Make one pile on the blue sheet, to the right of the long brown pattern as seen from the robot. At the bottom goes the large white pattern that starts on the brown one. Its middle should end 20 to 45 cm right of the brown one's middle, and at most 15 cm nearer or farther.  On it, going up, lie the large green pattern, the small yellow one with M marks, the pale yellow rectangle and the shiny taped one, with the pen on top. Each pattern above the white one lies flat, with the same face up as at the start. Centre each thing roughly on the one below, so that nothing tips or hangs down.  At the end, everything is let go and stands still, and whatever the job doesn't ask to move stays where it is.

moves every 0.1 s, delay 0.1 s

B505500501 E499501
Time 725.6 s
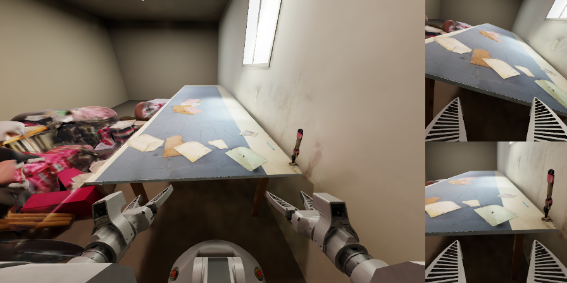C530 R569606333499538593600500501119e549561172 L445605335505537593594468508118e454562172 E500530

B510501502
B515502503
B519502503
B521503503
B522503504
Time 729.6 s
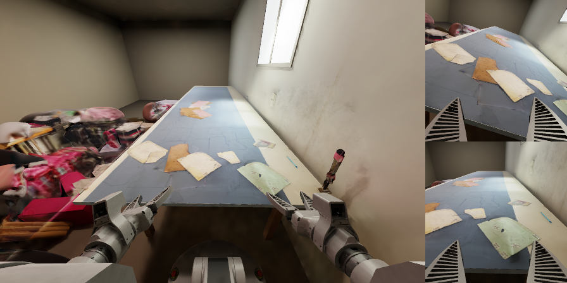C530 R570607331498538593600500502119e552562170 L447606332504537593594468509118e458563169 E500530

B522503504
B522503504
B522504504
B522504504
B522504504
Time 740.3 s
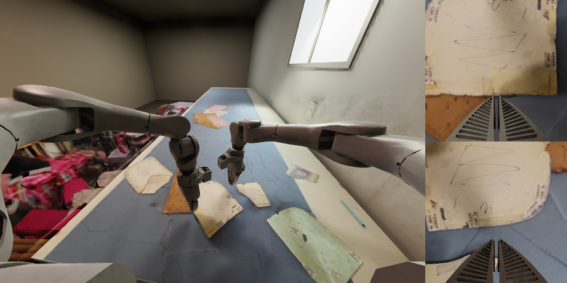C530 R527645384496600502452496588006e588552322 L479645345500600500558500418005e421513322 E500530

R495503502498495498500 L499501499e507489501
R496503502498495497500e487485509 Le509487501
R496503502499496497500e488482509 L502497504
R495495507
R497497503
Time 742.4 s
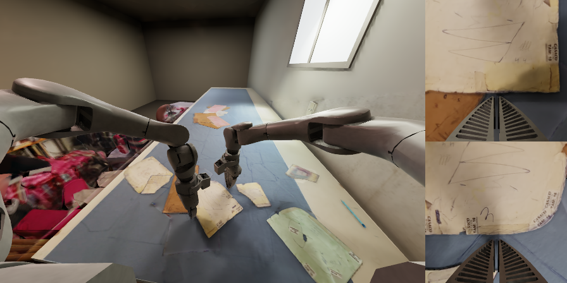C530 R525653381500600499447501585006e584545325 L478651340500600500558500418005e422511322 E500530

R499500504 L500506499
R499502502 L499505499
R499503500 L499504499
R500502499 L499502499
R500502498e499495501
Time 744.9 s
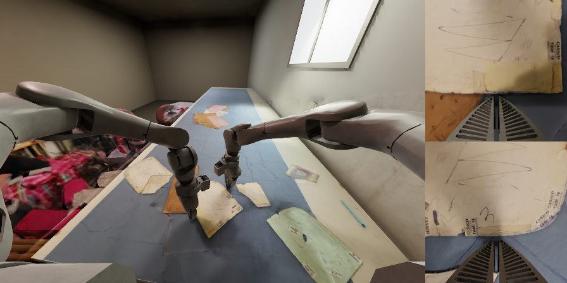C530 R525653382500600501446500584006e583542326 L478653340500600500558500418005e422513322 E500530

R500502499
R500502499
R500502498
R500502498
R500502498
R500502498
R498500497
R495499495 L500500500
R493499494 L501499500
R492500495 L501499501
R493500496 L503498502
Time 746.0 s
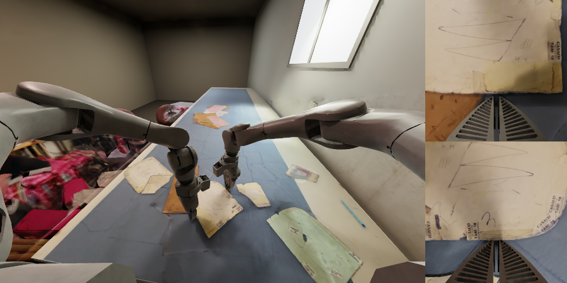C530 R523653380500600500446500584006e583541326 L478653340500600500558500418005e422513322 E500530

R494499497e496491503 L505498503
R492498496e496489503 L507495504
R491495496 L508493505
R491486494 L507483507
R491478492 L507473508
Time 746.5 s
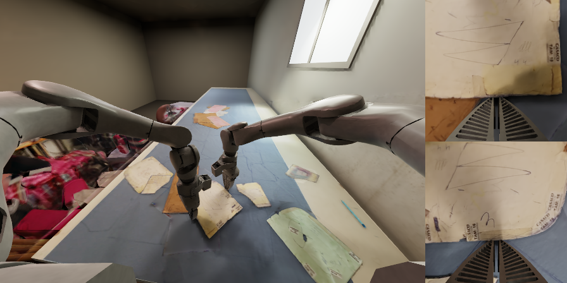C530 R522651381501600502447499585006e582538327 L479651339499600498558499418005e424511323 E500530

R492483492 L507479510
R491493493 L506490510
R491499491497499502500 L505495508
R491499490497499502500 L505496508
R491500491498499502500 L506496508
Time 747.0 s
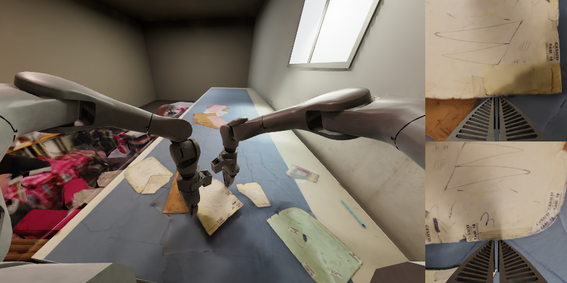C530 R522647381502600502447499585006e582535327 L479647340499600498557499418005e424508322 E500530

R491500490498499502500 L506496508e503495500
R491500491498499502500 L506496508
R492500492 L506496509
R492499492 L507496509
R492499492 L507497508
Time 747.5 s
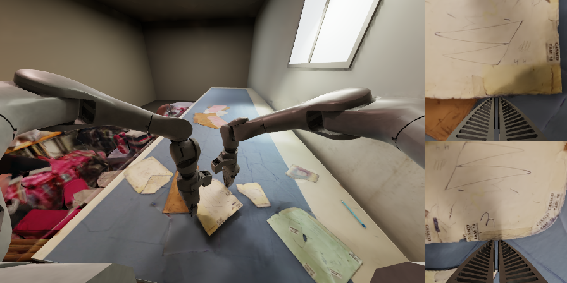C530 R522647381501600502447499585006e584535327 L479647340499600498557499418005e425508322 E500530

R491500492 L507497508
R491500492 L507497508
R495499488498502501500 L508497508502501499500
R500499484498504501500 L509497507502504499500
R506499478498508502500 L510497508502508499500
R510500474498510502500 L511497507502511498500
R513499470497512502500 L514497506502513498500
R514499468497513502500 L515497506502513498500e513492503
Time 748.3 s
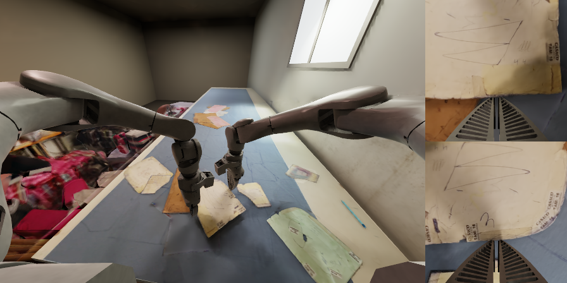C530 R529647374502600502461499592006e590534325 L481647340499600498544499410005e427507323 E500530

R514498468498513502500 L517497506502514499500e516489503
R515498469499513502500 L520495509502515498500
R512499470498513502500 L519497507502514498500
R508500473498511502500 L518498505501511498500
R502501479498506502500 L516498504501507498500e514488501
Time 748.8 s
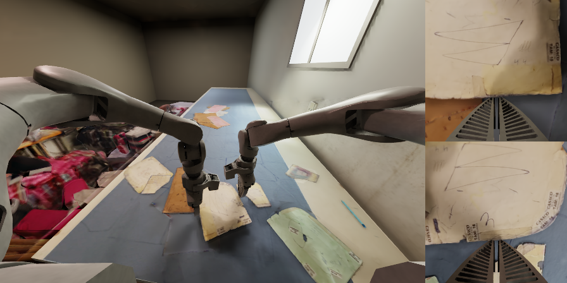C530 R539647363501600502484499599006e600535320 L484647340497600499523499403005e432505324 E500530

R499504483498504502500 L515501504501506497500e515488500
R500506485499504501500 L517501508502506497500
R500507485499504501500 L517501506502505497500
R496504488 L515500505501503497500
R495504489498501502500 L514502504501503497500
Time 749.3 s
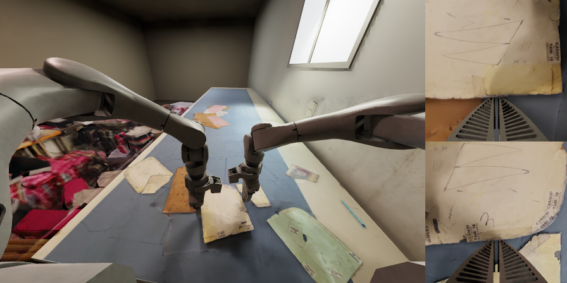C530 R542649358502600502492498600006e604537318 L486649341497600499515499401005e437503325 E500530

R494504490 L513503504501502497500
R494504490498501502500e501498500 L514503503501502497500e508497501
R494503491e500497501 L513503504501502497500e509496501
R494501496 L515500506501502497500
R493502495500500502500 L513500505501502497500
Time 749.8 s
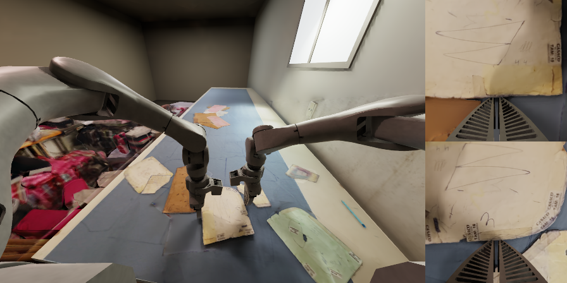C530 R544651356502600501495499600006e605538317 L486651341497600499512499401005e439503325 E500530

R493504494 L513501504501502497500
R493503493 L513501503501501497500
R492501494 L513500502
R491500495e498496502 L512499503
R491500495e498496502 L512498502
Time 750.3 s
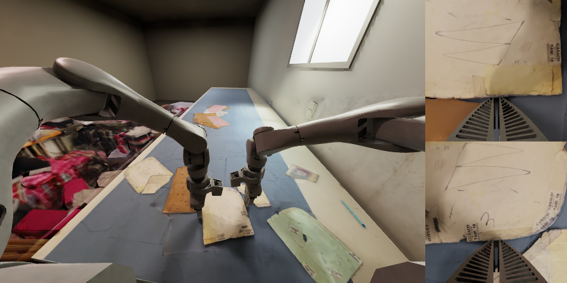C530 R544652355502600501496499600006e605538317 L487652341497600499511499401005e440504326 E500530

R490498497 L512498502
R490498497 L512498502
R491499497 L512498502
R491499497 L512498502
R490499496 L512498502
R492499493499501502500 L513498502501503497500
R493499489499503502500 L513498502501505497500
R499500491 L506498501500503497500
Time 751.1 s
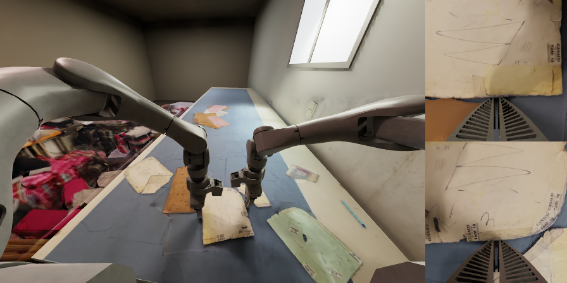C530 R545652354502600501499499600006e606537317 L487653341497600500508500400005e439504325 E500530

R503501493 L499499501500501497500
R504500496 L497498502
R506499501e505490498 L496498501
R505492502e503486500 L498490500
R502483504 L502482499
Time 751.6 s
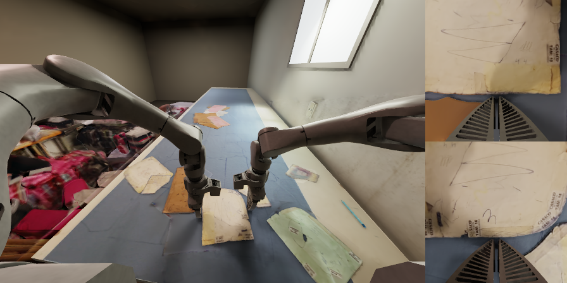C530 R547652352500600500499500600006e609535314 L486652341500600500507500400005e438502325 E500530

R510482502501497500500 L515481495500498500500
R521485499500494500500 L524485491500495501500
R526489503501492500500 L529493489501494501500
R527493503501492501500 L529500486500493501500
R527496502501492501500 L530502485500493501500
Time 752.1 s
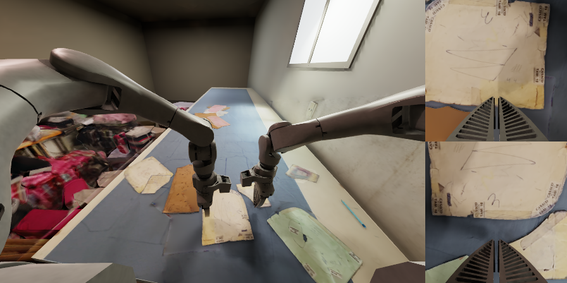C530 R556647351500600499489501599006e615528309 L498646337501600500516500401005e444500325 E500530

R527497502501492501500 L532502486500493501500
R527497502501491500500 L534501487500493501500
R527497502500491500500 L536501487500493500500
R527498502500491500500 L536501487500493500500
R529498503501492500500e516503475 L536501487500493500500
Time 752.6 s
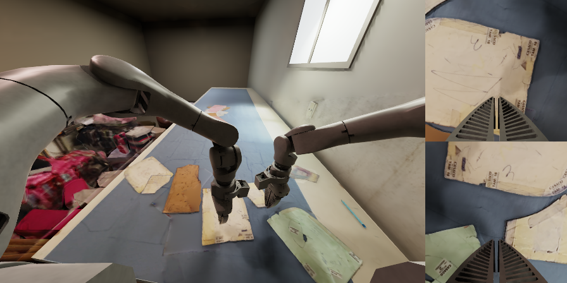C530 R571647351500600499473501596006e624525299 L514646330500600499530500404005e459503326 E500530

R529498502501492501500e516505474 L536501487501493500500
R529500498500492501500 L536501486501493500500e526508497
R529499500501491500500 L535500486500493500500e525509496
R529499502501491500500 L535501485499493499500
R530499501500492500500 L536501486500493499500
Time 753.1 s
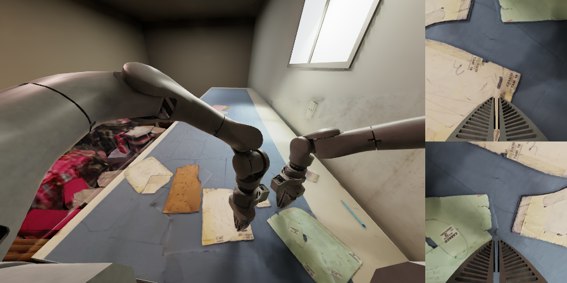C530 R585647350500600500459500591006e630526288 L532646324500600500542500409005e472506323 E500530

R528499501500492500500 L533501486500493500500
R519499501501495500500 L522501491500496500500
R516499501501496500500 L518500492500497500500
R517500501500496500500e502493496 L518500492500496500500
R516500500500496499500e501491498 L519500492500496500500e511508497
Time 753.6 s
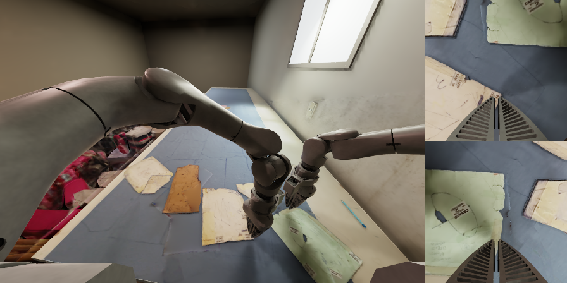C530 R595648349499600499450501587006e632526282 L543647320500600500550500414005e482508320 E500530

R511496505501496499500 L515500493500497500500e508508498
R508497504501497500500 L509501494
R508499502 L508500495500499500500
R508500501501498499500 L508499496500498500500
R508500501 L508499496
